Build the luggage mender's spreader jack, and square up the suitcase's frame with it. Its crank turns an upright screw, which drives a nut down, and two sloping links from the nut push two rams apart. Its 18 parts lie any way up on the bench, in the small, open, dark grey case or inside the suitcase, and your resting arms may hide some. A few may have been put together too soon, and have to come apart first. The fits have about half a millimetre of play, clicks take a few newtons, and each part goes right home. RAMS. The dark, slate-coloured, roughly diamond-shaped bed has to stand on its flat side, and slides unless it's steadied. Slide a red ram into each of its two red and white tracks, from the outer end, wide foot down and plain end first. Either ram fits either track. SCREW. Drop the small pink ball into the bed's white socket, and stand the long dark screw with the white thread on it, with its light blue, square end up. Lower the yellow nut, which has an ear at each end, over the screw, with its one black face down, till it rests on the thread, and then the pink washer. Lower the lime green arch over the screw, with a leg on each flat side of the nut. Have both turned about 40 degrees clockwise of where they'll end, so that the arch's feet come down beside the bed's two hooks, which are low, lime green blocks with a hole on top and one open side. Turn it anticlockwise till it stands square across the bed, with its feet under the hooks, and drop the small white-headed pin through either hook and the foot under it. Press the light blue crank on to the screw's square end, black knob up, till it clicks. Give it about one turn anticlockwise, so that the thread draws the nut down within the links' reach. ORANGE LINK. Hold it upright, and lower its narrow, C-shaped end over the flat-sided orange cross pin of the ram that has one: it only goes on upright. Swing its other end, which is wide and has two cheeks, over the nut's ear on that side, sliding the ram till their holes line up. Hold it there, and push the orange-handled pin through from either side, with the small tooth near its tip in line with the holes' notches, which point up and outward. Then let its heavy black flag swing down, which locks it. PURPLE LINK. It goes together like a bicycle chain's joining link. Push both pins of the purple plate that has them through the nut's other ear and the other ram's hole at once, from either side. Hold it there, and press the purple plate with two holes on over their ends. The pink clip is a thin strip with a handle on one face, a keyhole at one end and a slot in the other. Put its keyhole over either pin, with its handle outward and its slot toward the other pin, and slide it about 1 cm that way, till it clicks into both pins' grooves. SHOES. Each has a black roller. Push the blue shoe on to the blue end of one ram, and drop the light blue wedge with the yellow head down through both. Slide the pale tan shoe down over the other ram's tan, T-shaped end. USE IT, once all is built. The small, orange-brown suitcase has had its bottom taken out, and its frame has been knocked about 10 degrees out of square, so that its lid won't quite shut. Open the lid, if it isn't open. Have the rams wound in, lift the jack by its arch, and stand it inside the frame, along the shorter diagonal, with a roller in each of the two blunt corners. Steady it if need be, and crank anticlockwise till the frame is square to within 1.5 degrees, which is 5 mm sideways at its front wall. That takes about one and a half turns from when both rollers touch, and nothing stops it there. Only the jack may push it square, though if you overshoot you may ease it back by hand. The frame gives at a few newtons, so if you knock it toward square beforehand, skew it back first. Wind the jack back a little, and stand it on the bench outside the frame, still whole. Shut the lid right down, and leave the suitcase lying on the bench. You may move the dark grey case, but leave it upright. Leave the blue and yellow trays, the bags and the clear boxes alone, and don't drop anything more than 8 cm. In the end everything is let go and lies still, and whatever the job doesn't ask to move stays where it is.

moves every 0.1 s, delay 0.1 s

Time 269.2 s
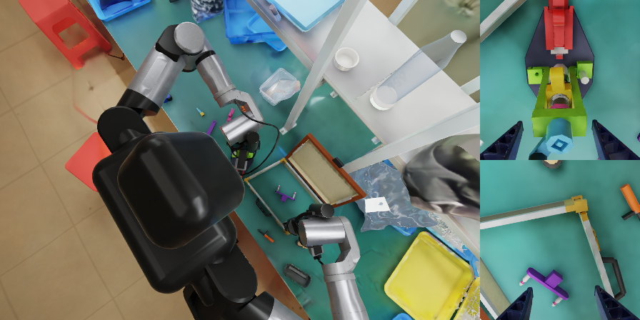C576 R553722244501600500406501467054e554627179 L503723317499600500401499514061e464629360

L499506500
L499506500
L499503500500500500460
L499501499500500500460
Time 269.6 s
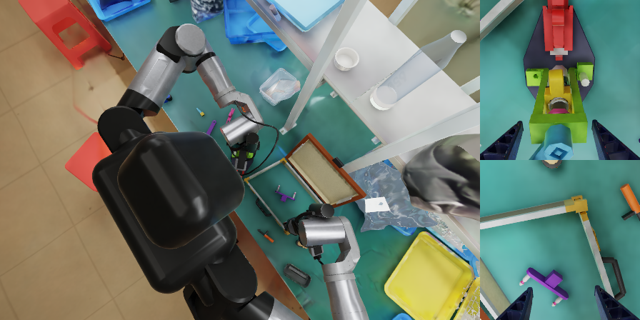C576 R553722244501600500406501467054e554627179 L503725317499600500401499514049e464630360

L500501499500500500460
L500501500500500500460
L500501500500500500460
L500500500500500500460
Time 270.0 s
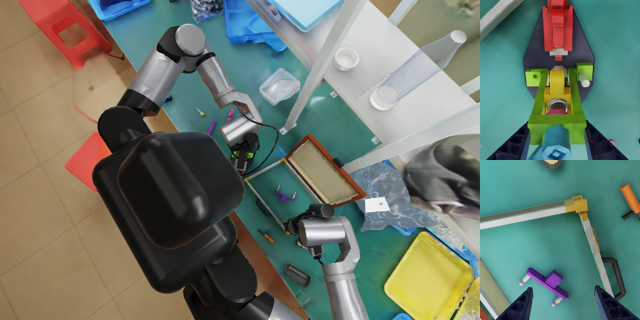C576 R553722244501600500406501467054e554627179 L503725317499600500401499514046e464630360

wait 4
L499487499
L497473499
L494473499
L492480499501501498490
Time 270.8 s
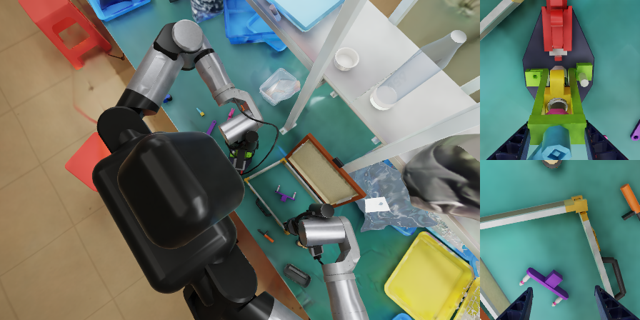C576 R553722244501600500406501467054e554627179 L501719316499600500401499514046e463627361

L492495498
L498503499
L499507500
L498506500500501500490
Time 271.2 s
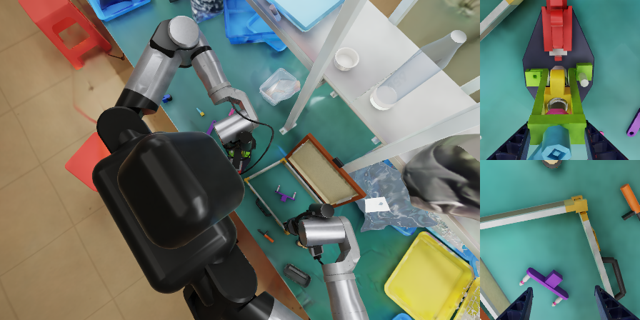C576 R553722244501600500406501467054e554627179 L498719316500600500401499515046e461626361

L499504500
L500503500
L500503500
L500504500
